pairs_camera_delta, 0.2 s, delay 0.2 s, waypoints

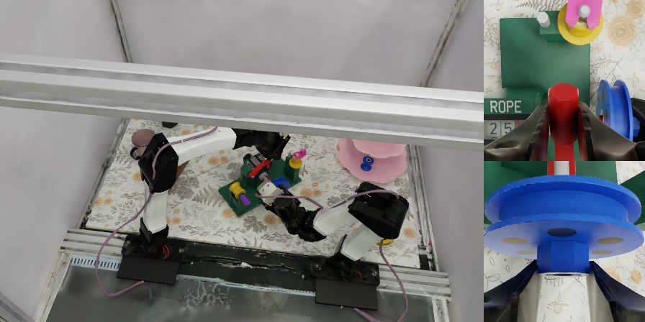R 129 118 1420, -28 -49 83, 70 -70 -17, 32. L 116 -24 1384, 59 13 80, 55 65 -52, 18. Camera 1262, 0 -62 -78

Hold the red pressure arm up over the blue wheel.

R: position x=-3 y=-2 z=-1 rotation rx=+0.3 ry=-0.3 rz=-1.0 grip=-32 | L: position x=+0 y=+0 z=+0 rotation rx=-0.5 ry=+0.3 rz=+0.3 grip=-18
